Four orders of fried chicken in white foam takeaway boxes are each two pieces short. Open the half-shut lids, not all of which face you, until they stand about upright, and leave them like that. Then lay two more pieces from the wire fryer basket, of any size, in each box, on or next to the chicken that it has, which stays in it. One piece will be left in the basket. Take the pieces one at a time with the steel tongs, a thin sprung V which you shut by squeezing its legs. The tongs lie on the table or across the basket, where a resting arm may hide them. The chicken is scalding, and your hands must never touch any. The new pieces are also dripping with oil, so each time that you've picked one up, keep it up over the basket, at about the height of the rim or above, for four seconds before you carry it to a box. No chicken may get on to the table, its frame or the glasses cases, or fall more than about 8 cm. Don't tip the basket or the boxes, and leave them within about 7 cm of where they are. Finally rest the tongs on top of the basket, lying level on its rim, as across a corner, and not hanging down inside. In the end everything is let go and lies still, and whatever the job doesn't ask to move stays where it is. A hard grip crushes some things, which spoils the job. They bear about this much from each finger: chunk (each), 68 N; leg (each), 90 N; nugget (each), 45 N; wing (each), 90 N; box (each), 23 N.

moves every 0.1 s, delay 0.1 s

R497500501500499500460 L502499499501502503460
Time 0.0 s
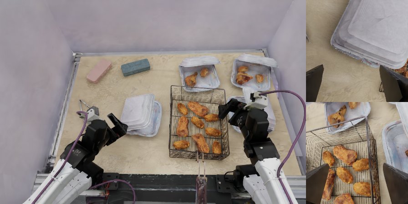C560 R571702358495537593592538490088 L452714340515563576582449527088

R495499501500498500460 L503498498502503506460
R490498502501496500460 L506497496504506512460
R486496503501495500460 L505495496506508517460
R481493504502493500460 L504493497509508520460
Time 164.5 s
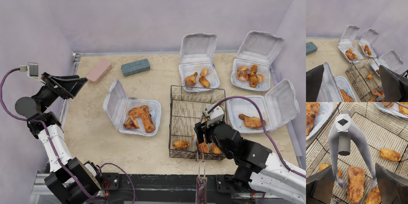C560 R540701340463542583591497542063 L429652367561487579560443444087

R498499500
hold
hold
hold
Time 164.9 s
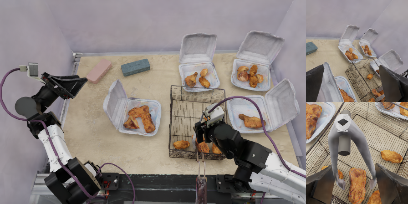C560 R539700340462541583591498542063 L429652367561487579560443444087

hold
R500501500500500499462
R500501500500500499462
R500501500500500499472
R501500500500500500475
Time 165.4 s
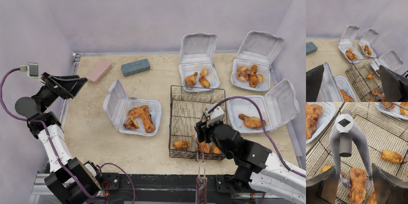C560 R539700340462541583591499542051 L429652367561487579560443444087

R501500500500500500475
R501500500500500500475
R500493501
R499485501
R498472502
R497457503501499500490
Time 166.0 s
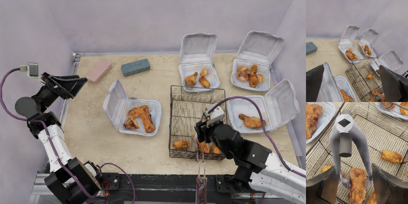C560 R539700340462542583590498543051 L429652367561487579560443444087

R495440505
R492430505503499503490
R492428505503499503490
R493429504502499502490
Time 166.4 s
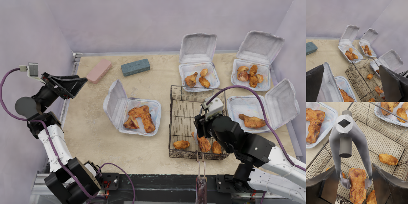C560 R537688341463543582590497543051 L429652367561487579560443444087

R494438503
R496447502
R498460500
R501468499
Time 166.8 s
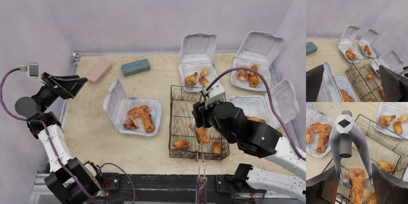C560 R533671343462542582590498543051 L429652367561487579560443444087

R502477498
R503481499
R503483499503500502490
R502483500503500503490
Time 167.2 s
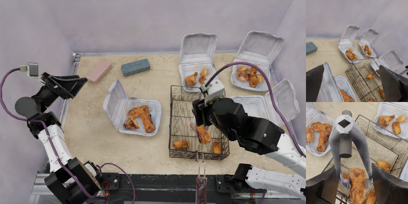C560 R533669343463545581590496543051 L429652367561487579560443444087

R501481500504500504490
R501481501504500504490
R501482501504500504490
R501485500503500503490
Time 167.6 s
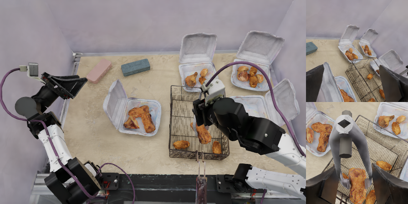C560 R533667343462543582590497543051 L429652367561487579560443444087

R501491500
R501495500
hold
hold
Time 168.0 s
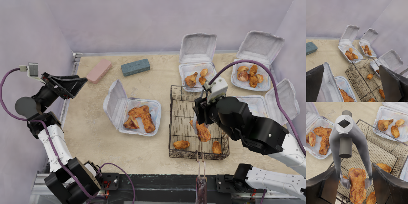C560 R534664343461541583590498543051 L429652367561487579560443444087

hold
hold
hold
hold
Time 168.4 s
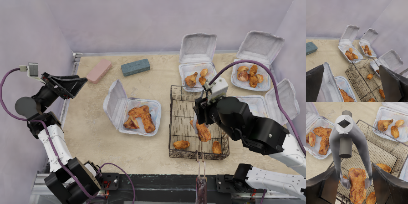C560 R534664343461541583590498543051 L429652367561487579560443444087

hold
hold
hold
hold
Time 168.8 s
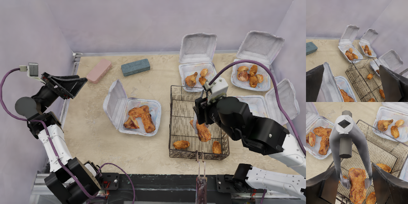C560 R534664343461541583590498543051 L429652367561487579560443444087

hold
hold
hold
hold
